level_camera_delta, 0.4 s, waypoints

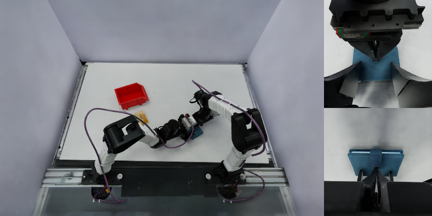R 183 910 426, -1 100 -1, 51 -1 -86, 3. L 161 914 415, 83 31 46, 48 0 -88, 59. Camera 946, 0 86 51, 100 0 0

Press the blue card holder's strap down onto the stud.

R501514501500500500499 L495510497497499505501
